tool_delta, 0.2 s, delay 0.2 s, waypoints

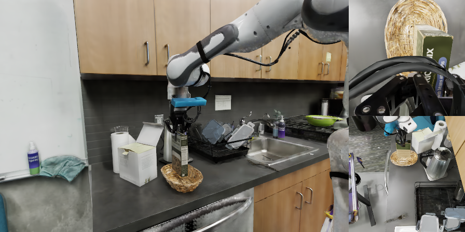R 14 185 718, 0 100 0, -92 0 -39, 26. Camera 523, 0 12 99, 100 3 0

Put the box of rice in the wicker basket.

R500493537500500500475
